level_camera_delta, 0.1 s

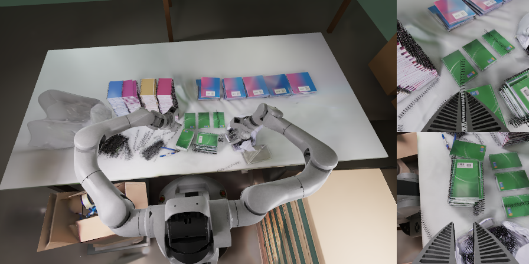R 184 1161 586, -38 92 4, 11 0 99, 36. L -133 1181 694, 26 87 41, 85 0 -53, 6. Camera 1310, -1 88 48, 100 1 0

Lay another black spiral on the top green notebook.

R504499480500487500502 L517507523499487501494
